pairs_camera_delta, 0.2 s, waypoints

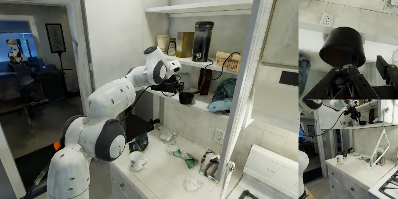R 171 -43 1020, 49 54 69, -76 -13 64, 38. Camera 895, 0 -92 -39

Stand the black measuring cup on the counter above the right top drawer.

position x=+15 y=+7 z=+19 rotation rx=+0.5 ry=+0.0 rz=-1.1 grip=+1
